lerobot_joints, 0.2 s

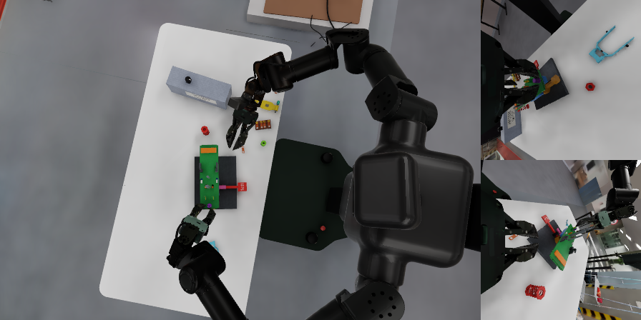R joints -23 -54 42 -97 -46 21 43, 428 -108 76, 19 86 -48, 88 -36 -30, 15. L joints -78 51 -89 -89 -156 -14 66, 468 146 118, -13 -49 -86, 97 -25 0, 21. Camera 368 57 1193, 2 -11 -99, -98 -22 1
{"right_j1.pos": -22.8, "right_j2.pos": -54.0, "right_j3.pos": 41.6, "right_j4.pos": -96.9, "right_j5.pos": -46.1, "right_j6.pos": 21.0, "right_j7.pos": 43.1, "right_grip.pos": 16, "left_j1.pos": -77.6, "left_j2.pos": 50.5, "left_j3.pos": -88.9, "left_j4.pos": -88.7, "left_j5.pos": -155.9, "left_j6.pos": -13.8, "left_j7.pos": 65.8, "left_grip.pos": 22}

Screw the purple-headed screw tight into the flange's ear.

{"right_j1.pos": -22.8, "right_j2.pos": -54.0, "right_j3.pos": 41.6, "right_j4.pos": -96.9, "right_j5.pos": -46.1, "right_j6.pos": 21.0, "right_j7.pos": 43.1, "right_grip.pos": 16, "left_j1.pos": -77.0, "left_j2.pos": 54.0, "left_j3.pos": -87.6, "left_j4.pos": -97.1, "left_j5.pos": -151.7, "left_j6.pos": -25.5, "left_j7.pos": 58.5, "left_grip.pos": 23}
